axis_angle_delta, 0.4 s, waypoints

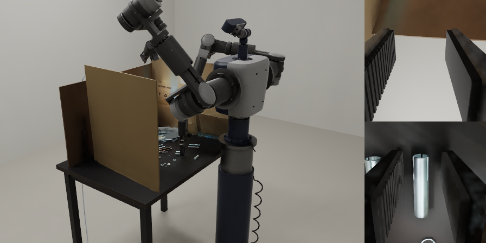R 355 -30 21, -3 6 -100, -47 88 6, 25. L 511 58 545, 68 -50 -53, 43 87 -26, 33. Camera -712 1445 870, 55 -76 -34, -81 -59 0

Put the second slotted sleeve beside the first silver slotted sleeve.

right position: -0.2 0.3 9.8; rotation: -0.22 -0.83 -0.52 0.1; gripper: 2.7
left position: 0.0 0.0 0.0; gripper: 3.4
